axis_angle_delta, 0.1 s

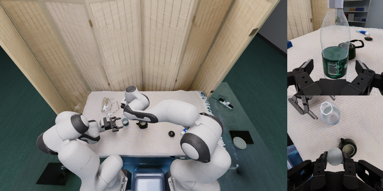R 430 112 262, -4 3 -100, 92 -38 -4, 30. L 438 249 112, 36 -90 -24, -93 -37 -1, 85. Camera -43 0 1138, 62 3 -79, 2 -100 -3

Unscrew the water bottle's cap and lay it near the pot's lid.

right position: -0.9 -4.6 -1.6; rotation: -0.61 -0.76 0.22 2.4; gripper: 0.0
left position: -1.4 3.4 1.3; rotation: 0.54 0.53 -0.66 1.4; gripper: 8.5
